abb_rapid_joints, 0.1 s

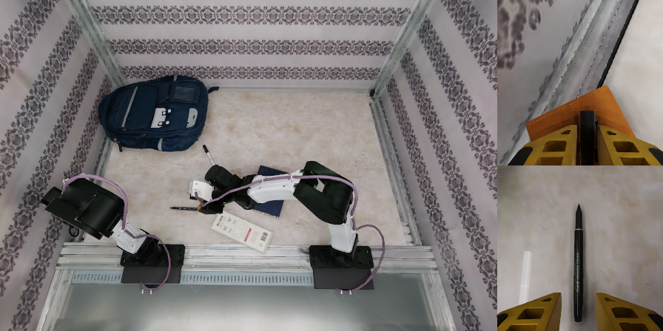R joints 66 112 64 1 -16 -15, 163 155 62, 4 71 -71, 100 -5 0, 21. L joints 65 87 27 5 28 32, 198 551 30, 62 28 -73, 40 -92 -1, 11. Camera -193 -9 954, 49 1 -87, 1 -100 0
T_ROB_R: MoveAbsJ [65.7,111.7,63.7,1.0,-15.6,-15.5], vmax, fine, tool0;
T_ROB_R: g_MoveTo 20.9;
T_ROB_L: MoveAbsJ [64.5,86.6,27.2,4.9,27.5,32.4], vmax, fine, tool0;
T_ROB_L: g_MoveTo 10.7;

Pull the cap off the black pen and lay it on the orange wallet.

T_ROB_R: MoveAbsJ [64.7,111.6,63.7,1.0,-5.5,-4.4], vmax, fine, tool0;
T_ROB_R: g_MoveTo 21.3;
T_ROB_L: MoveAbsJ [64.5,86.1,27.4,4.0,27.6,32.4], vmax, fine, tool0;
T_ROB_L: g_MoveTo 25.7;
